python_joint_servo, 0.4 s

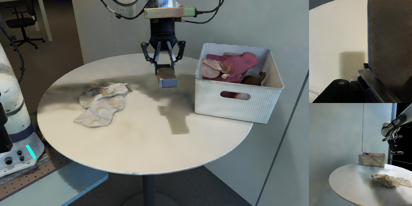R joints -7 -5 -24 -110 -28 105 -78, 406 -370 215, -24 -34 -91, -82 58 0, 47. Camera -57 -857 544, 54 63 -55, 76 -66 0
arm.servo_j([-0.118, -0.081, -0.413, -1.926, -0.490, 1.825, -1.355])
arm.gripper.move(0.047)

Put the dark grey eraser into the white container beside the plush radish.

arm.servo_j([-0.121, 0.087, -0.416, -1.752, -0.420, 1.899, -1.585])
arm.gripper.move(0.007)
